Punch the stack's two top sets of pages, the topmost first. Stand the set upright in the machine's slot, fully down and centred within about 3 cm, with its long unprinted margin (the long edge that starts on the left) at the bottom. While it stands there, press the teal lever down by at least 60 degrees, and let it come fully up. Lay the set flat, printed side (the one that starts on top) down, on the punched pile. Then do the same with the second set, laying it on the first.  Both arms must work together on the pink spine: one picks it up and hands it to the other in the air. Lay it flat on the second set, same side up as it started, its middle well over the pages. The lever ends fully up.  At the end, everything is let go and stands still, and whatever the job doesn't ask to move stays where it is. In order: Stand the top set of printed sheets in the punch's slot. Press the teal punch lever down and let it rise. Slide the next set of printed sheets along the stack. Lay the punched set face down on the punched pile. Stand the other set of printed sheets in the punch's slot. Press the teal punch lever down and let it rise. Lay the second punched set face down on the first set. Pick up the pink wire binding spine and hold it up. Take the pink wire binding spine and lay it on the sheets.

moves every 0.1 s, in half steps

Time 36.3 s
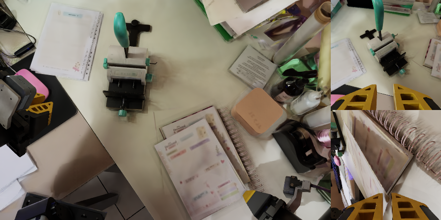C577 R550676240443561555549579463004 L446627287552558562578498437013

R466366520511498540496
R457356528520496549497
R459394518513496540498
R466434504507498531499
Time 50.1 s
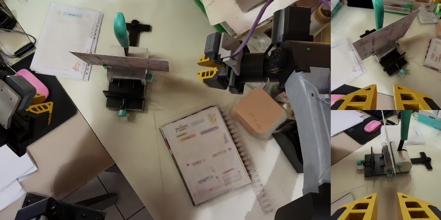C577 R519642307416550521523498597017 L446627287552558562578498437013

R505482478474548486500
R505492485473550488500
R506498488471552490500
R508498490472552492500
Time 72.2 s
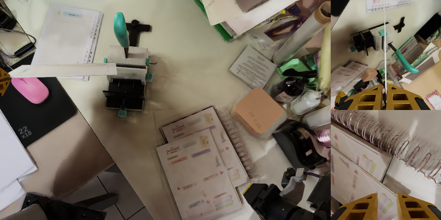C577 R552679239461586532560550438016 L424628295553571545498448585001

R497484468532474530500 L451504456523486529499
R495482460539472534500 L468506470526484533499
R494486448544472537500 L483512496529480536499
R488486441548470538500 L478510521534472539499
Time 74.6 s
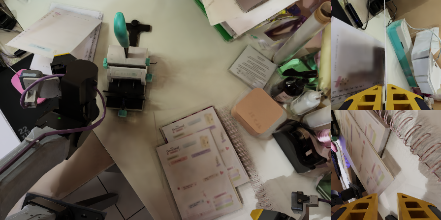C577 R554679229436562545550579463016 L435660320452540578509413549001

L498494490519482504499
L504502489517484504499
L504504489515486503499
L499502488515486503499
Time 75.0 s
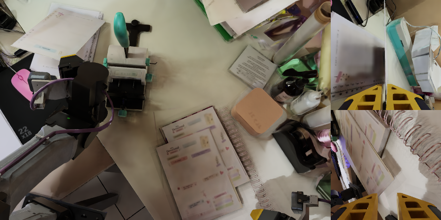C577 R554679229436562545550579463016 L438662320451538579511413549001

L495500489515486503499
L495500489515486503499
L495502489515486503499
L495502489513486501499
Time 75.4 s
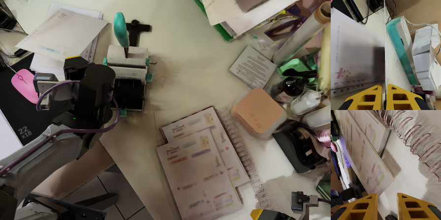C577 R554679229436562545550579463016 L440663320450537579512413548001

L493500489513486501499
L489498490513488501499
L488496491511488502499
L486496491511488502499
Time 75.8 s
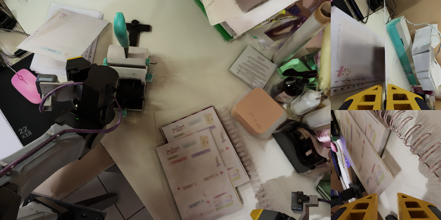C577 R554679229436562545550579463016 L441663320450536579512413548001

L486496491511488502499
L486496491511488502499
L488494491510490500499
L490492494510492500499
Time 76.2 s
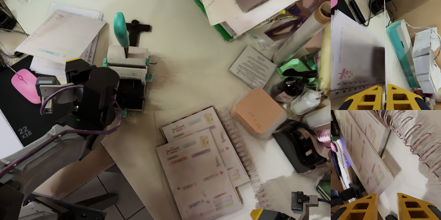C577 R554679229436562545550579463016 L440664319447534578511412546001

L493492497508494498499
L496492501506496499499
hold
hold
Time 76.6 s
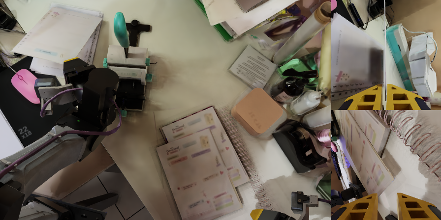C577 R554679229436562545550579463016 L439662319445532577509410543001

hold
hold
hold
L502514501488508491514
L505528503477514479511
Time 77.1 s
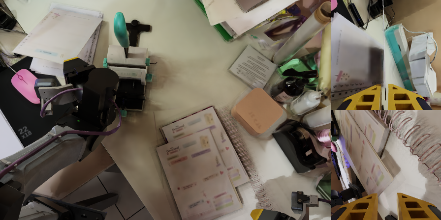C577 R554679229436562545550578463016 L439664319446534577509411545007

L509546502468520468512
L511550504464524461500
L518550506465526457508
L522552507465528455506
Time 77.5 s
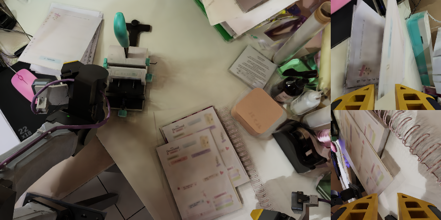C577 R554679229436562545550578463016 L438673318458553573500419559018

L526548506464528453507
L528542506464528453505
L532538505462530451506
L533536502460530452500
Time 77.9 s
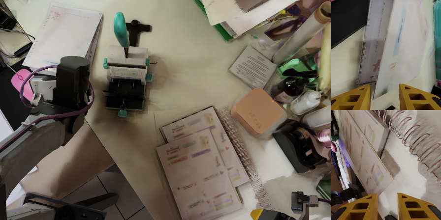C577 R554679229436562545550578463016 L438680319476571566489430571026

L532528488456526463500
L533520474454520472500
L533504455452518480500
L526494443451512485500
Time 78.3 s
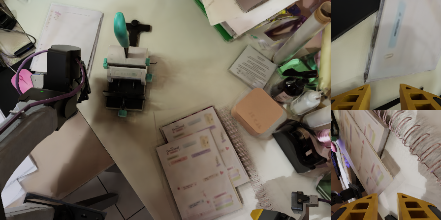C577 R554679229436562545550578463016 L441681317489583554486445582027

L518470438464522496500
L515444439481534506500
L514424445497544513500
L515414458508552517500
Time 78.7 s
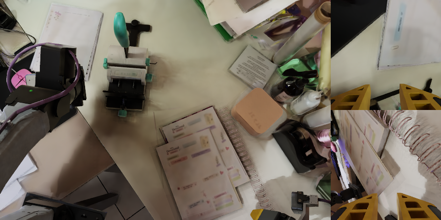C577 R554679229436562545550578463016 L442673311491586550497449586027

L513432458509556521500
L512452454505558523500
L511466452504558526500
L513464458506558525500
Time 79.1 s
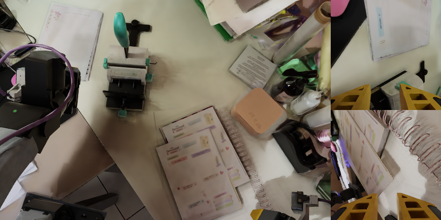C577 R554679229436562545550578463016 L441664308493581559523444580027

L514464462508560525500
L514464464510560524500
L514466464510562524495
L514466464510562524495
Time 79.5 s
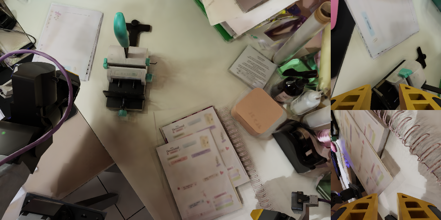C577 R554679229436562545550578463016 L442658304497575566548444567024

L512466464510560524500
L512466464512560524500
L514468464512562524500
L514466464512562524500
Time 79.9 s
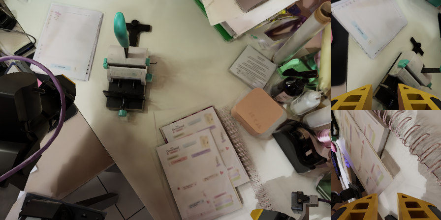C577 R554679229436562545550578463016 L441652301504571571569447549023

L519464465514562524500
L520464464514564524500
R495518503 L523462466516564523495
R489536507 L523460466516564523495
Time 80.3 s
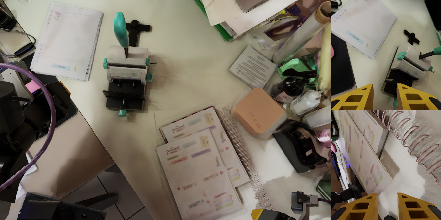C577 R554680229436562545550578463016 L441648298511567573584455528020

R485540508 L525456465518566523500
R479534509 L527448467520566522500
R484522510 L530438468523568521500
R485514514 L532430472525568521500
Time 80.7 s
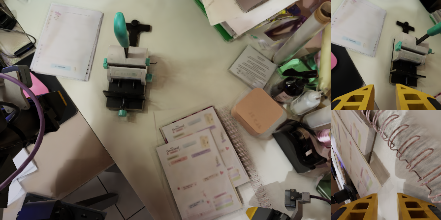C577 R553685229436564543552577462016 L440645294521566572593464506018

R481506515505504503500 L532430470527570520500
R477502516505504505500 L532432468527570520500
R475498516505506505500 L532434468527570520500
R477498516505506503500 L535438467525568521500
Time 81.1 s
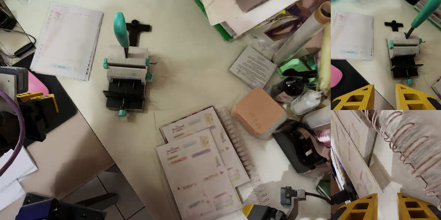C577 R551686230435564542551577462016 L440639292529563572595475483018

R483498514504506501500 L537448473522556513500
R485498514506506501500 L535454473519552510495
R486496511507506503500 L531460474516548509495
R484496512507504503500 L527456475518546506500
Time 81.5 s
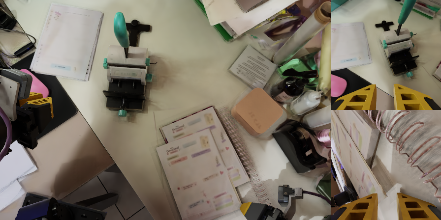C577 R550686231436564542551577461016 L442634290538562569591488461014

R486496509506504501500 L528460479515538503500
R486498509506504501500 L529460477515538503500
R486498509506504501500 L529458477517538502500
R486496509507504503500 L526454478517540504500
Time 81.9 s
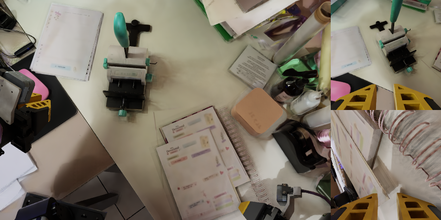C577 R549686232436564542551577461016 L442632289542562566586495449014

R486496509507502503500 L526456478517538502500
R488496509507504503500 L528462479514530497500
R489496507506502501500 L528468481511522493500
R489498507506504501500 L529470483510518489500
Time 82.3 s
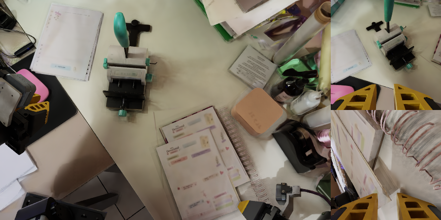C577 R549686232436564542551577461016 L442631288545563563581500442014

R489498507506502501500 L525468486507514488500
R489496505507502503500 L524468488507514488500
R493496504507502503500 L524468488507512488500
R497498503 L521470491508510490500
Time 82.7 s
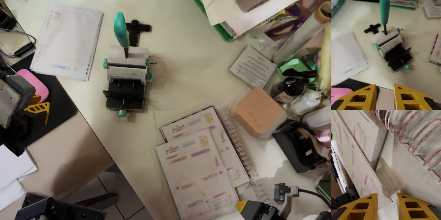C577 R547685233436563544550578461016 L444629287548561563579500439014

L519480492506508490500
L513488495502506491500
L508494498501504496500
L504496499
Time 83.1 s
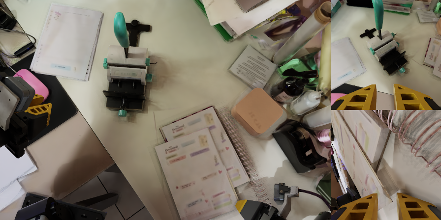C577 R547685233436562545549578462016 L446627286552558562577498437014

hold
hold
hold
R502502500500500498484
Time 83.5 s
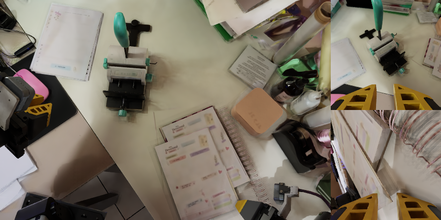C577 R547685233436562545550578463011 L446627286553558562577498436014

R503504497500500500484
R503496497500500500495
R501490498498500499495
R495462503497500503495
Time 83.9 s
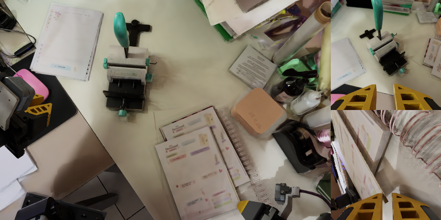C577 R548685233437562546551578464006 L446627286553558562577498436014

R489434507497500505495
R482398519502500516495
R474372529505502530496
R463378533505502538496
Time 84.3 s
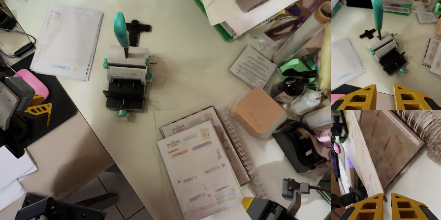C577 R548673237437560549553580472004 L446627286553558562577498436014

R456390533502504543497
R452402534502504543498
R459404536503506540498
R474426529501506531498
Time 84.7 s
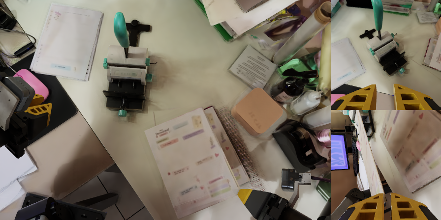C577 R542661242428547551542588477003 L446627286553558562577498436014

R486450518497508523498
R492470508494508518498
R495478503493504514498
R495480503493502512498
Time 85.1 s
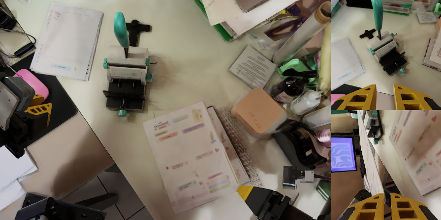C577 R541658244427543553537590477003 L446627286553558562577498436014

R494482501492502510498
R497486503494502508498
R499492502497502505498
R500496500
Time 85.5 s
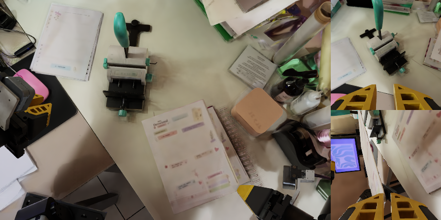C577 R540656244426542553533591474003 L446627286552558562577498437014

hold
hold
hold
hold
R490472519512490491498
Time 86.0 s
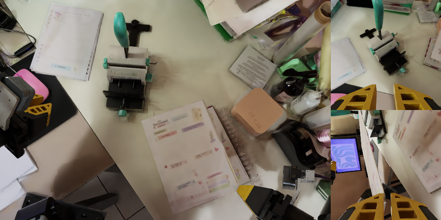C577 R540655244426542552533591474003 L446627286552558562577498437014

R478444536525482482498
R469420552536478477498
R473414562542480476498
R477420567542482476498
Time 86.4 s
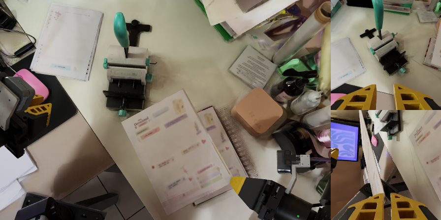C577 R534644249422542547545589493003 L446627286552558562577498437014

R480424572542482476498
R478428575546482475498
R479432579549482472498
R482440580550482470498
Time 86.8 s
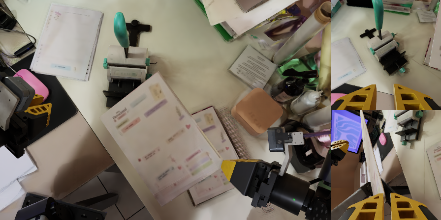C577 R528632257419541543551585516003 L446627286552558562577498437014

R483448584552482467498
R485464588552482465498
R484472588553482465498
R485478586557482464498
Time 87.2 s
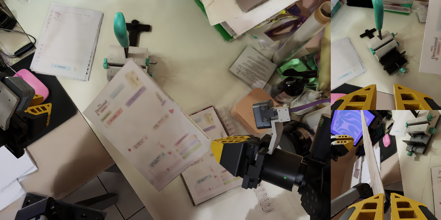C577 R523626265418542539555577534003 L446627286552558562577498437014

R485480584561480461498
R486480581565480462498
R486480581567478462498
R486482579567478462498
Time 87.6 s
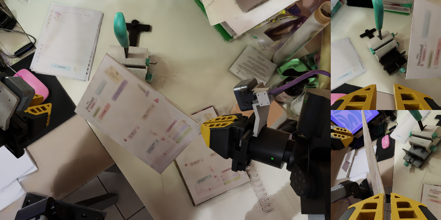C577 R518624273418544536557560557003 L446627286552558562577498437014

R484480580568478464498
R482482580568478464498
R482484582569478463498
R482486588569476463498
